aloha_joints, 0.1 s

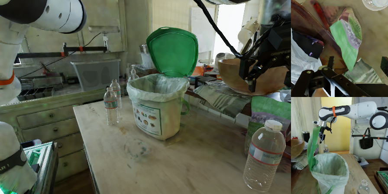R joints -23 37 -4 -60 17 111 -88, 740 -301 253, 30 10 -95, -81 55 -20, 80. Camera 290 -511 369, 36 87 -33, 92 -39 -3
[-0.408, 0.654, -0.074, -1.054, 0.303, 1.932, -1.538, 0.91]

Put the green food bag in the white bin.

[-0.417, 0.677, -0.066, -1.021, 0.307, 1.924, -1.543, 0.90]
